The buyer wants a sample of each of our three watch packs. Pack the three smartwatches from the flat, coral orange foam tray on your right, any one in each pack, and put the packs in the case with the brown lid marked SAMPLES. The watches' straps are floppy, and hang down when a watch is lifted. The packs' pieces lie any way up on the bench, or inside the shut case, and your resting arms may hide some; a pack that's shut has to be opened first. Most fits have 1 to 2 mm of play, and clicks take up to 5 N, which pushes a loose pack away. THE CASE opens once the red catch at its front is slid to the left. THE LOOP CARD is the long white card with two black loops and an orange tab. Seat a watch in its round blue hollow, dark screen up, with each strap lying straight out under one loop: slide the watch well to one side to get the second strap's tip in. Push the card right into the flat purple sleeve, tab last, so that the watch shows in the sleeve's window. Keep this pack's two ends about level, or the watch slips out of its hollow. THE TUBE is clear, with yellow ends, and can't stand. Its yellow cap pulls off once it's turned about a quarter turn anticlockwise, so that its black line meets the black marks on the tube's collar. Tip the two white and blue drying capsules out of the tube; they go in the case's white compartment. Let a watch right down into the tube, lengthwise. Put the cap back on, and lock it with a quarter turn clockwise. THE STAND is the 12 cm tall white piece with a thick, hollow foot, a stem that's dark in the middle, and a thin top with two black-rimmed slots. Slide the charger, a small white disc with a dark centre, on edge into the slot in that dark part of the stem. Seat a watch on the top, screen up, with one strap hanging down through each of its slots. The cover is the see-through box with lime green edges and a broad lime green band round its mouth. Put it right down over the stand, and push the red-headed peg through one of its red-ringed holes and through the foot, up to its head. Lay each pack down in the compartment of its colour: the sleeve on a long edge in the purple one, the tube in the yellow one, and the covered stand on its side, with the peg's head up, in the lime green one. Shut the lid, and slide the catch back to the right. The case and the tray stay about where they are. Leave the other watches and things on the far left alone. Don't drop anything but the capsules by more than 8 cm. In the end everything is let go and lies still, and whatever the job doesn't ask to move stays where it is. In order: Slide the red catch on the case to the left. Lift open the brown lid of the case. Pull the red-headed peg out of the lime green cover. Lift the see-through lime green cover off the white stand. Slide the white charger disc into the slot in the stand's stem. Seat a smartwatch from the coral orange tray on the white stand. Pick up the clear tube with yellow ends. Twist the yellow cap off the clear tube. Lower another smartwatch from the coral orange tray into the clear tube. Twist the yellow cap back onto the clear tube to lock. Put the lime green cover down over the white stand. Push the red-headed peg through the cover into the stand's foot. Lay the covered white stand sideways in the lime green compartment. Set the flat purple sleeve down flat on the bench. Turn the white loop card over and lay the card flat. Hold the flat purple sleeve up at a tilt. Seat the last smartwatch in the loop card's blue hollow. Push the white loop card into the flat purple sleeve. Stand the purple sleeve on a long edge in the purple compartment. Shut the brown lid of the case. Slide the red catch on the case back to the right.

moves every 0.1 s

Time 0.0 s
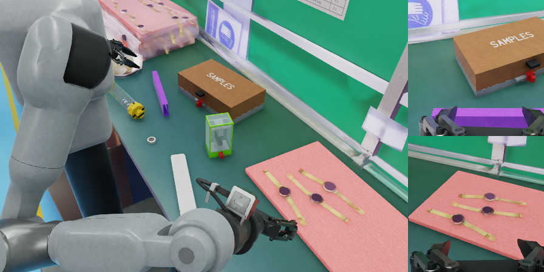C541 R539654365551557565581496441090e412635333 L437656537574563522528501404089e312612464

L511502496498499499491
L522504493497498499491
L537505488495497498486e513521522
L545505485494497497491e507511544
L551511478492497498478
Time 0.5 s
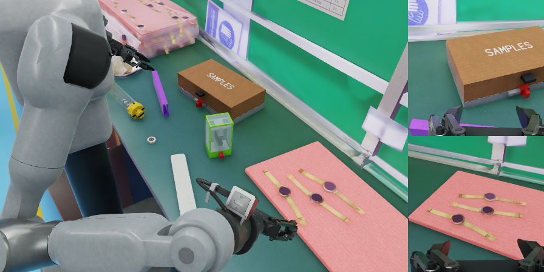C541 R539654365551557565581496441090e412635333 L451659533574563522535492406072e317619475

L552520476491496501482
L551526472493495503488e530517567
L548529470495494504500e542528548
L546530464498492503489
L544530462501490504489
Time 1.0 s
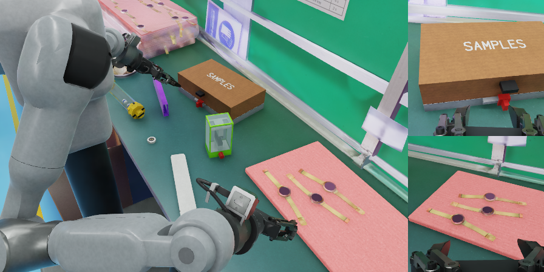C541 R539654365551557565581496441090e412635333 L475672521567568529549488414052e334632495

L540528456504487504492e560549473
L536524456508485503500
L532524463506488503500
L528525476504492503500e544520487
L520520498503496501500e529508514
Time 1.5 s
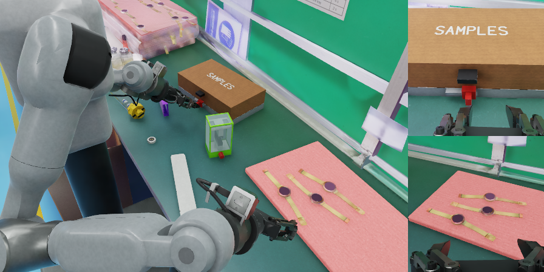C541 R539654365551557565581496441090e412635333 L490683507556568548567499425047e359649483

L515517505
L506509507
L502503502e504500508
Le503499507
hold
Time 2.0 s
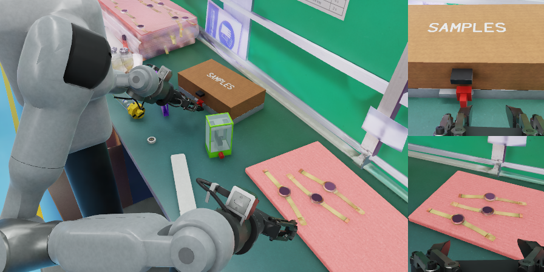C541 R539654365551557565581496441090e412635333 L493686508556567549566499425047e363649488

hold
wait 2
L506508506
L513516511
L511517515e512498524
L507515516501501501500e508495528
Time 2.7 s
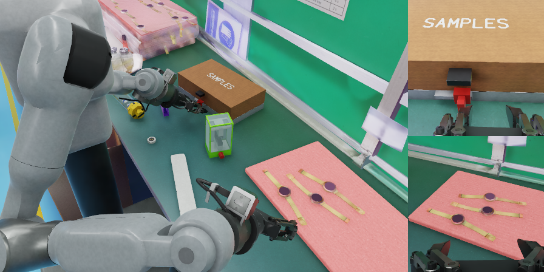C541 R539654365551557565581496441090e412635333 L497692512556567549566499425047e365649493

L498507517
L492503515
L488500516
L488499515e489489521
L492490509e494491520
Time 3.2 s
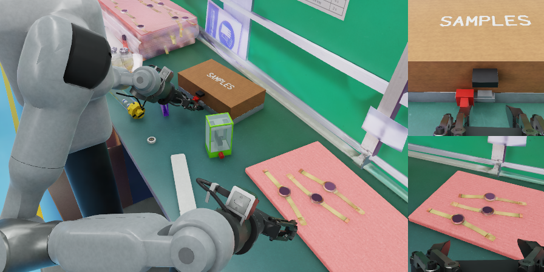C541 R539654365551557565581496441090e412635333 L492693519555568548566500425046e362645501

L498480504
L503475504502500497500
L504475505503500495500
L504482505505500494500e499493514
L504487504505500493500e498493515
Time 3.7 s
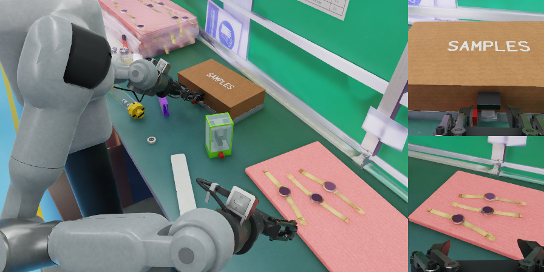C541 R539654365551557565581496441090e412635333 L493683522559561552566500425046e361643506

L503494502503501497478
L501499500501500499478
L501500499500500500484
L500500499500500500495
L500500499500500500495
L500500499500500500495
L500500499500500500505
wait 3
L503488501499500501500
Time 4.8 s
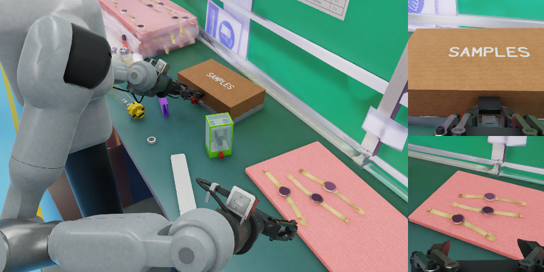C541 R539654365551557565581496441090e412635333 L494682522560560553566500425030e362642508

L505477503498500502500
L510464507498500502500
L513458510498500501500e523500513
L516456513498500501500e528498518
L518457514498500501500
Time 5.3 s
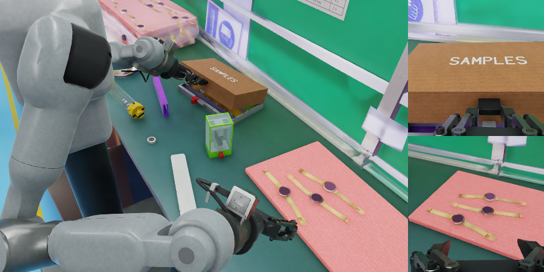C541 R539654365551557565581496441090e412635333 L498668525556566549566501424030e371642513

L521459517498500501500
L522461518498500501500e538490526
L524464520498499501500e539479539
L525467521498500502500
L526471522498500502500
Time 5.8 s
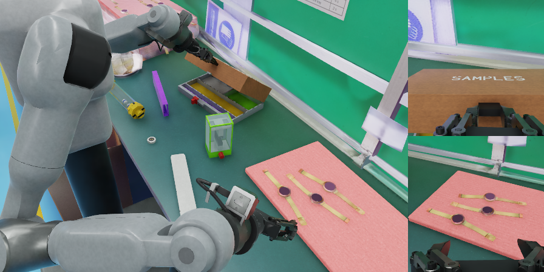C541 R539654365551557565581496441090e412635333 L508652534552572546566500425030e389636524

L527474524498500502500e534469534
L529477525498500503500e532459540
L530480526498500503500
L530484527498500503500
L530487527498499503500e527469519
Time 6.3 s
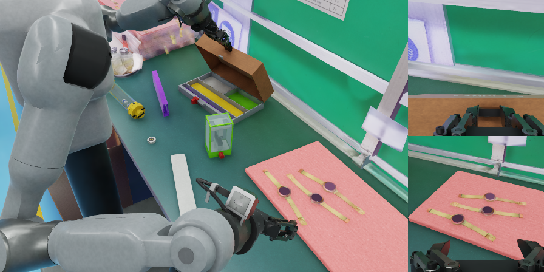C541 R539654365551557565581496441090e412635333 L522644545549577542565500424030e404621538

L531491528498499503500
L531494528498499503500
L530498528497499503500e523462516
L530501528497500503500e522458516
L529505527497500503500
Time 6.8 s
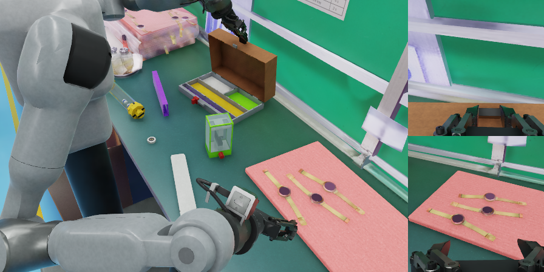C541 R539654365551557565581496441090e412635333 L537642558545581538565500424030e416604545

L527508527498499504500
L521508522498499503500e521468504
L516508517498499503500e516473503
L508504511499499502517
L502502506500499501517
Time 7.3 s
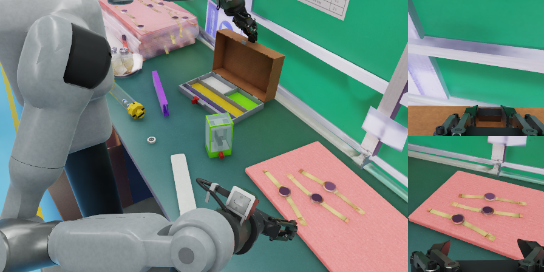C541 R539654365551557565581496441090e412635333 L546645565541584536566501425038e424593547

L499500502500500500513
hold
hold
L499499502
hold
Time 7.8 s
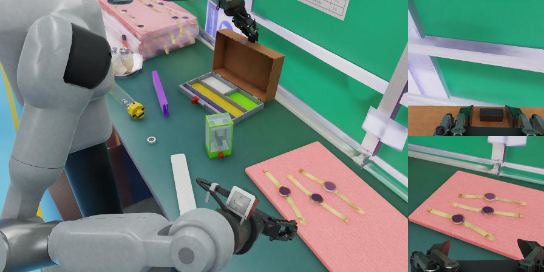C541 R539654365551557565581496441090e412635332 L545645566541584536566501424046e424592547

hold
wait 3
R496489505501495499493 L495490495
R491477509502490498493 L489480491
R488464512502485497485e507476466 L485473479
R485457514503482496489e510468458 L481474469501502498500e485482512
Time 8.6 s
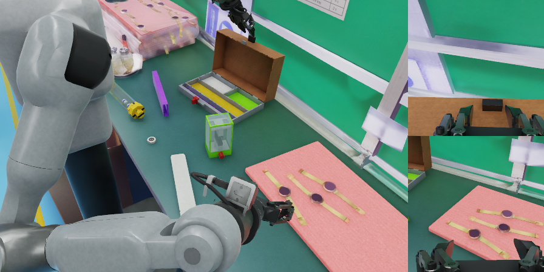C541 R535643371541551575589496455078e416630325 L540638560541584536566500425046e421591549

R482455521500477498492 L480488452502505497508e483485512
R482454529498474499500 L478501446504506498508
R487460543493472499482e550450448 L477512435502507499514
R488472552488472501483e564443451 L477512436501507498510
R489492561485473503471 L477511439501508497506e494498503
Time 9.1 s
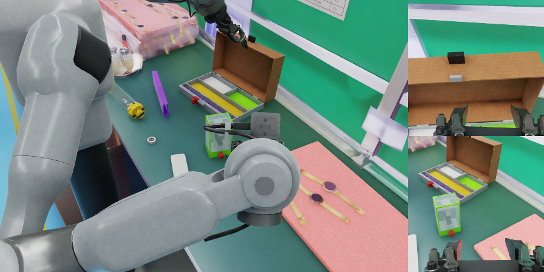C541 R527625391506558582600495497056e436609305 L530639533548580535559500419061e415591551

R491507564484475504480 L476512439501509497500e497496502
R492523561487480504487e576441485 L476512440502509497509
R493532557490484504500e570439493 L476513439501508497509
R489547547491488505493 L475516437500509498514
R490553541493491504494 L475515438500510498510e510508493
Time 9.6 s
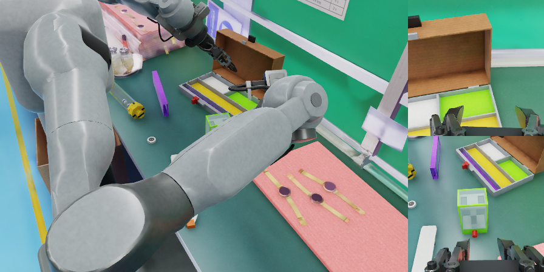C541 R523639419482569570597502524037e470584300 L519645504557577529547499412074e416593550

R490557536497494503500 L475516439501509497506e514508492
R491559531499495502500 L476516439501509497500
R488563524501498502500 L475518438501510498500
R487567519502499501500 L475518440501509497500
R485568516502500501500 L475519441501509497500
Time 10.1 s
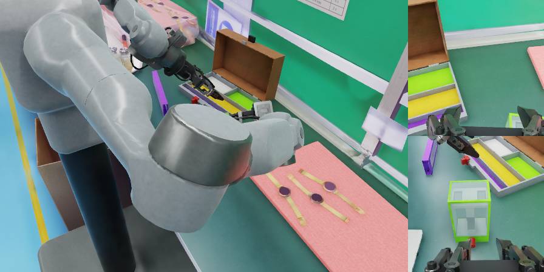C541 R521665436480564574597500526035e494564312 L508653474566572521533498406078e427598543

R484569514501499501500 L475519444503509498500
R482560515500499502500 L482522462504507498500e560452471
R483551516500499502500 L488527479504505498500
R487533517 L492529492
R490524514 L495525497e507507491
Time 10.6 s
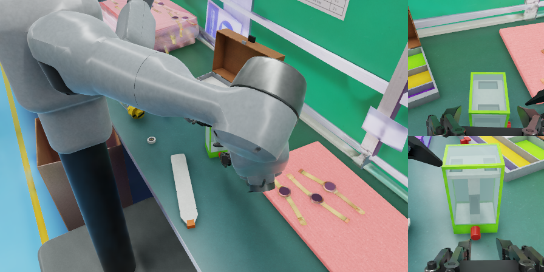C541 R516687445480562576597500525035e513563332 L501664459569570518525500403078e446587533

R495511510 L499514501e505501495
R497505504 L501504500
L502500500
hold
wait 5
R496505505 L502510500
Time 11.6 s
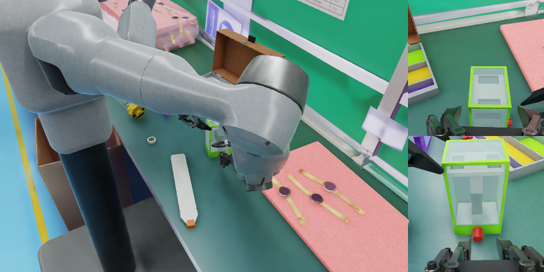C541 R515690447480562576597500526035e516565336 L502667459570570518525500403078e447587532

R492511510500499500500 L505519501
R490514513 L507523502
R491514513 L510521503
R493512512 L511516503
R494511511 L511513504
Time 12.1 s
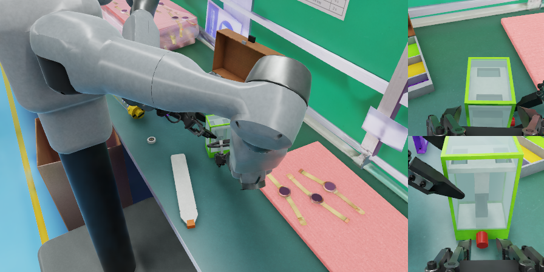C541 R512695453479562576596500527035e519568343 L506676460570569518525500403078e447591531

R497507507499499500473 L507507502501500501466
R498503503499499500473 L502504501501500501466
R500500500500500500481 L500500499500500500475e497505501
R500500500500500500493 L499500500500500500487e496505502
R500500500500500500493 L499500500499500500486
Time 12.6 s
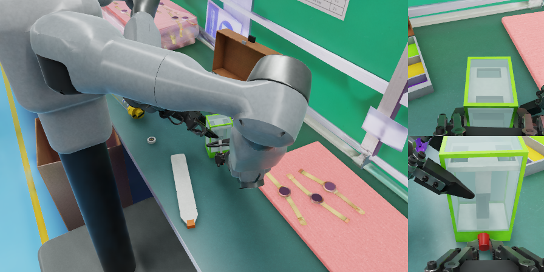C541 R511697454479563575596500527015e520569345 L507677460569570519525501403058e446592531

R500500500500500500493 L500500500499500500486
hold
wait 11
R501500496
R502500492
R503500487
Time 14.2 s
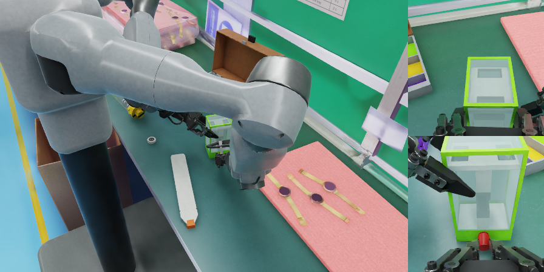C541 R511696452478562575596500528015e520569344 L507677460569570517525499403058e446593531

R505500483
R507501479 L500500503
R509502475 L500501507
R509502474 L500501506
R509502475 L501501505
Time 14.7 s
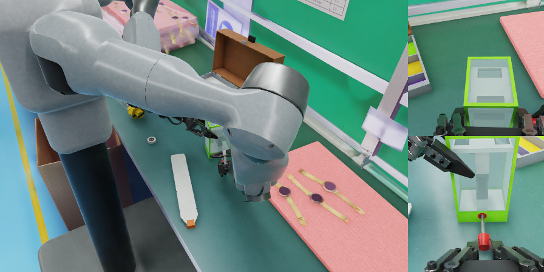C541 R514696443478562575596500528015e517568338 L507677460569570517525499403058e446593531

R508501477 L501500503
R507501477
R505500485
R504500494
hold
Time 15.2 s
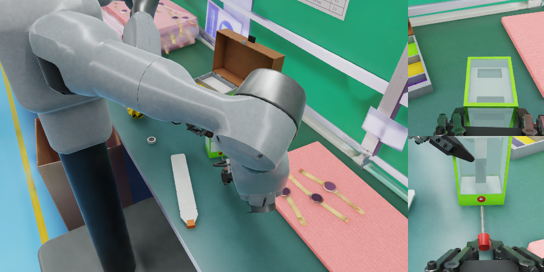C541 R516697436479563575596500527015e513567332 L507677460569570518525500403058e446592531

hold
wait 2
R498497491499505500490 L500495499
R496495483497510500490 L500489499
R493494478497513500490 L500484497
R494493479498513500490 L501483496
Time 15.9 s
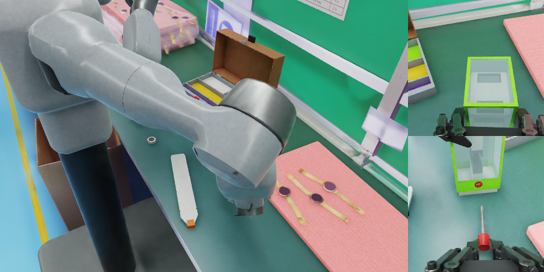C541 R515696430489566574599500515015e507566324 L507674461569570519526501403058e446590532

R494496479497513500490 L501480496
R495498480497513500490 L501476497
R494500483498511500490 L501473496
R495502483498510500490 L501472496
R496505490499506501490 L501472496
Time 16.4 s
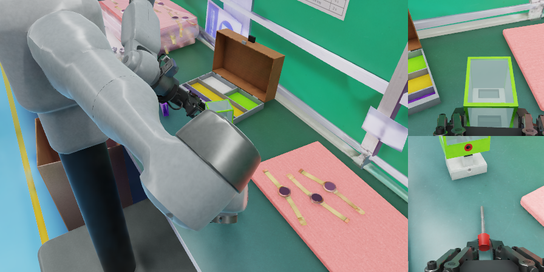C541 R514696420503570572600500496015e495567312 L507663461568570519526501403058e446585534

R498506497501503501490 L501472496
R498506499500501500517 L501472496
R497505498499500500517 L501471496e506477499
R497502499499499500515 L501471496e507473498
R497501500500499501505 L502471495
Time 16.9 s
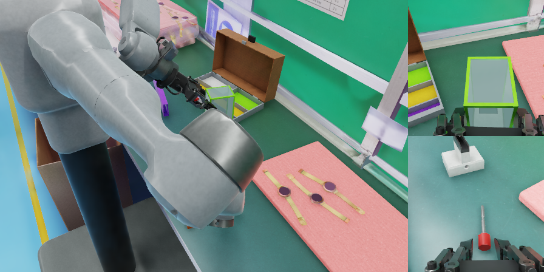C541 R514698420504569572600500494031e496567313 L507651461568570519526501404058e447575535

R498500500 L501474495
R499501500 L501475495
L501484496e505478497
L501492497e505483496
L500497497
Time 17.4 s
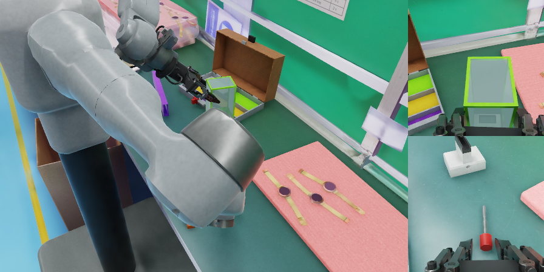C541 R513698420504569572600501494032e496567313 L507644461569570519526501403058e448568534

L499499496
L500498496
L500498496
L501498496
L501498497
L501499499
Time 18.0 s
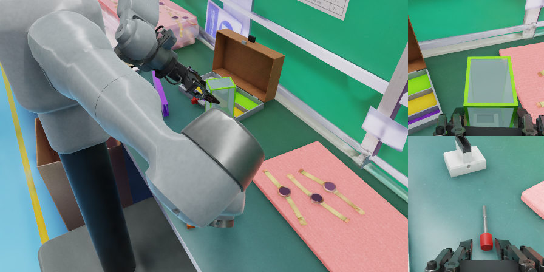C541 R513698420503569572600501495032e495567312 L507644460569570518525500403058e448567535

L500499500
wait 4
R500492496 L512497505501503500490
R500485493 L524494510501507500490
R503477492 L540492519500510499490
R505474493502502498500 L548494524500513499490e470482524
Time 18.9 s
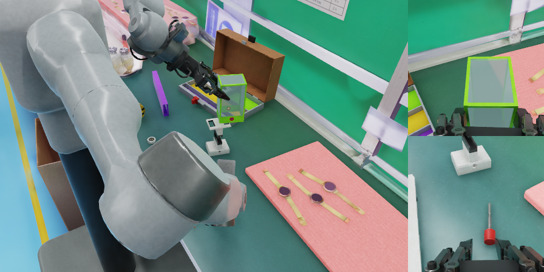C541 R511694416501571571600502497032e484570305 L518641463571570507511499401058e441564540

R507476495502503498500 L552511530501514499490e472494521
R506480496502503499500 L553526532501516499490
R504488498 L544545533501514501490
R503495500 L540552534501511501490
L533554529501509502490e500530500
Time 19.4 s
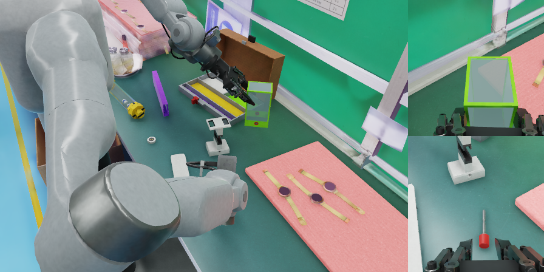C541 R513688414504570572600501494032e471573298 L540657474572569487483500402058e434566546

L531551529501508502490e503532497
L524542522500505501490
L519535520501503501490
L509527508
L504522505
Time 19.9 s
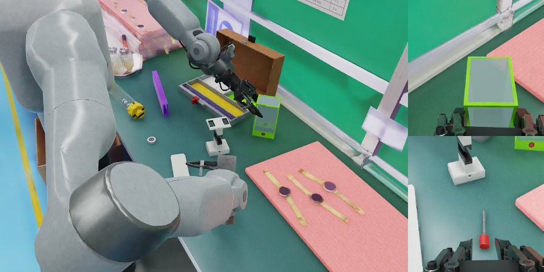C541 R513688414504569572600501494032e471573298 L549675482569570482474500403058e436576544

L500513501500500500521e500512499
L499506499500500500521e498508500
L500502501500500500518
L499503501500500501505
L498504501
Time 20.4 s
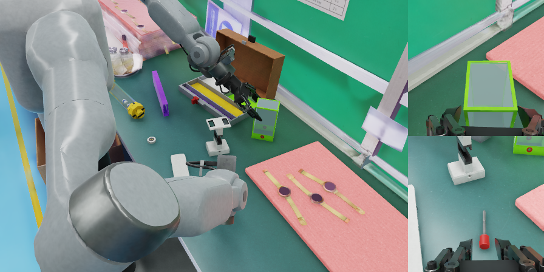C541 R513688414504569572600501494032e471573298 L550676482570569482474501403078e436579543

L498504501
L499503500
L499502500
hold
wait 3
R494490493497494497500 L492492502
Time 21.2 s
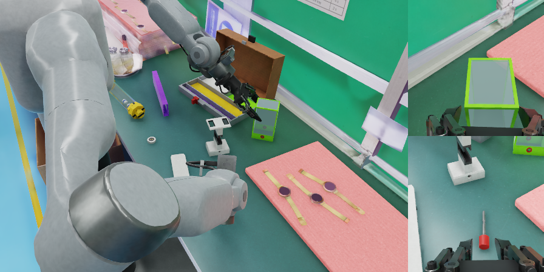C541 R512687414503570571600500496032e469573298 L549677482569570482474500403078e435578544

R489481486495489494500 L484484504
R484469480494485491500 L477476507
R480465474493481490500 L474473505500501500500
R476468479492478489507 L470476496503511503500
R474475483491476489507 L468479488506520506500e485476509
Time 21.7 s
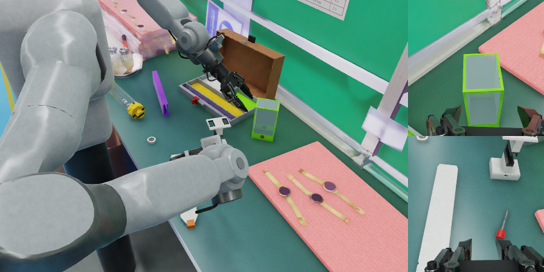C541 R502674404493579560594485531035e452573294 L536667483564573477464502407078e427569550

R468484497491473492505 L471482486508524507500e493475504
R468492505491472493500 L474485486509524507500
R464500520491471493505 L476487485509525507505
R462504530491470494505 L475488483509526507505
R458508544491470495500 L476489487509525507507
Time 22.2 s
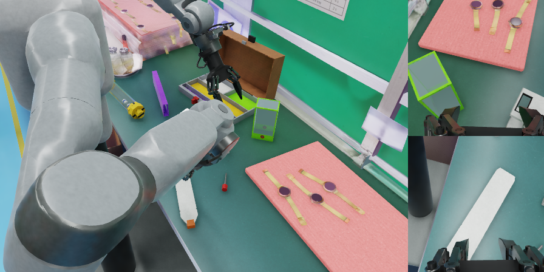C541 R486672411481590540567483572042e469570300 L521661473538585464426505433082e429555547

R459511552491471496500 L476488487509525507500
R459511558492471496500 L477489488509525507500e522461476
R461512559493472496500 L477489487510525507500e523461472
R463511560493475497500 L483498489509520505500
R466511561493477496500 L488506487506516504500
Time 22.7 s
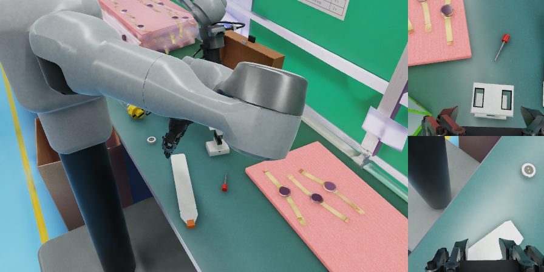C541 R470678438476595518533490594042e517567343 L509658465512594467405501469086e439541537

R468509563494479496500 L494514490503508502500
R467508563494481497500 L502515493
R470507563494482497500e507499619 L502511497
R471507562494483497500e493495613 L501504499
R478512551495486496500 L502500501
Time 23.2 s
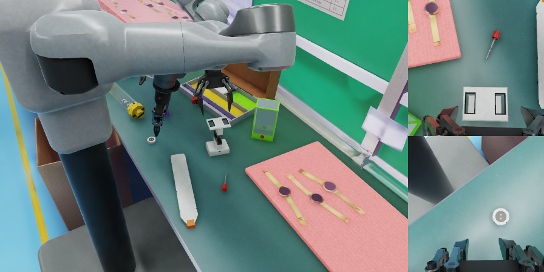C541 R457682466479598501505500600042e526569395 L508663462509594468404500473086e444542534

R481517541497489497500 L502499501
R485521520498494499500 L502499501
R490523506 L502499501
R495516498
R497507498
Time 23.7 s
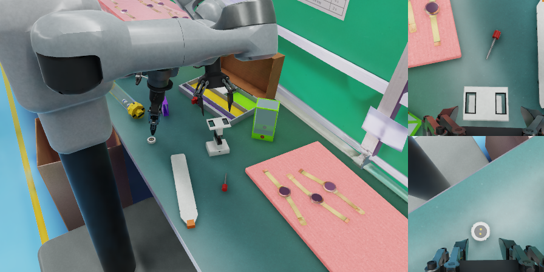C541 R452689474480598498498502600042e522572411 L508663462510594468404501473086e444543534

R499502499
R499502499
R499502499
R499502499
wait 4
R497507500 L502508498
R495515499 L504515496
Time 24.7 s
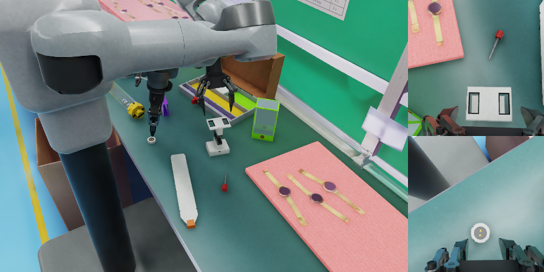C541 R451691474480598498498502600042e521574412 L509664462511594468404502473086e444543534

R494519497 L502519493
R494518497 L501518494500501501500
R495516499 L500516494
R496515499 L500515495
R498509499500500500473 L499510496500500500470e503511501
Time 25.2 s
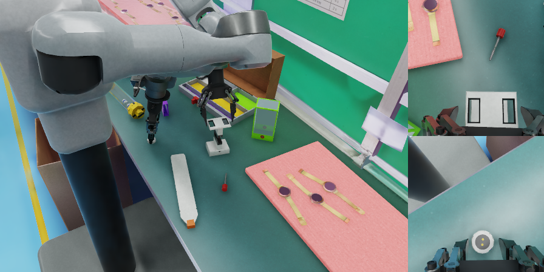C541 R449699473480598498498502600039e520579414 L510672460510594468404501474082e448548532

R499503499500500500473 L498505498500500500470e500507502
R500500500500500500480 L498501499500500501478
R500500500500500500487 L498500499500501501487
R500500500500500500487 L498500499500501501486
R500500500500500500487 L498501499500500500486
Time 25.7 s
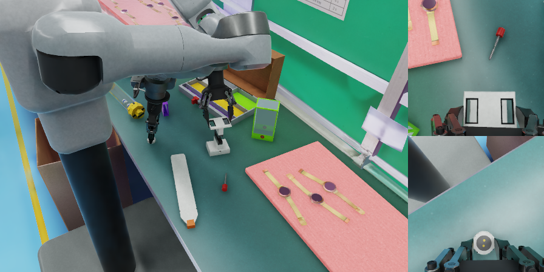C541 R449699473480598498498502600029e520579414 L510672460510594468403501474070e448550532

hold
L498500499
hold
hold
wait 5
R500487500 L500490500
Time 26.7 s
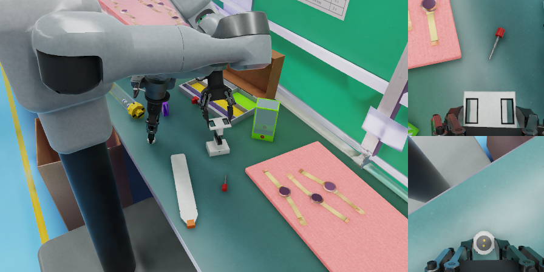C541 R449699473480598497498502600029e520579412 L510672459510594468403501474070e447550533

R500475500 L500479500
R510467500508505503490 L504472503494496497490
R520467498515510506490 L505473506488492494490
R530474490520514508490 L503480511485490493490
R534479489523516509490 L502482508485490493490
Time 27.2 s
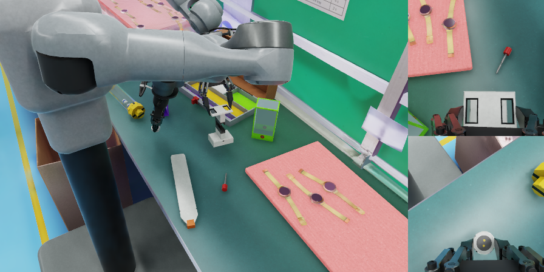C541 R455685474473593523510479597029e526576388 L511660463521587455407503463070e435549543

R533485483523518509490 L501485508484489493490
R532487481523519509490 L502484508484489493490e458524528
R528488480523520508490 L501485509484489493490e458526525
R529490481522520507490 L503484508484490492490
R526491480522520507490 L502486507486491494490
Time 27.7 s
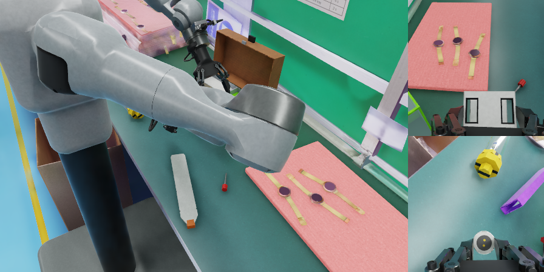C541 R470675471475568569541443571029e517580341 L512653467540568439416501445070e416559554

R527492480522520506490 L502489506489492495490
R525494479521520505490 L502493503494496497490
R525495479520521505490 L501497500
R523495480520521505490 L502498499
R522496481520520504490 L502498500
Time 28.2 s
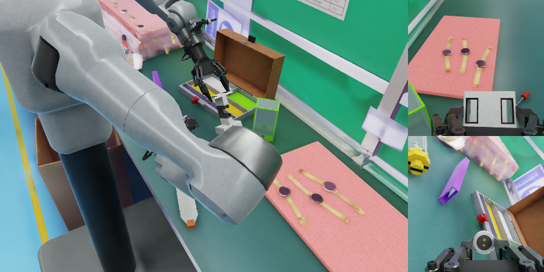C541 R484666465501531595563426523029e506585325 L511651469545563437419499441070e410562556

R521496482519520504490 L502498500
R519495484519520504490 L502499500
R520492486519521504490
R522490488518522504490
R525487489517523504490
